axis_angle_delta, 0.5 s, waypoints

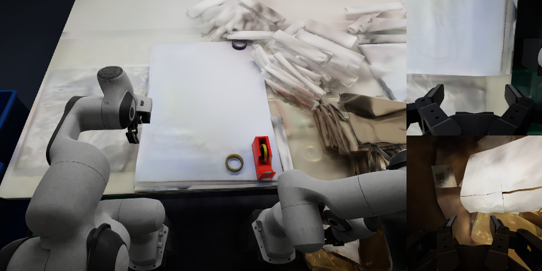R -60 -544 -147, -8 18 -98, -49 -86 -12, 46. L 334 278 301, 0 2 -100, -100 2 0, 85. Camera -148 31 1096, 49 -2 -87, -5 -100 -1

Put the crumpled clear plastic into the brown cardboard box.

right position: 0.4 -2.1 13.3; rotation: 0.41 -0.29 -0.86 1.0; gripper: 5.0
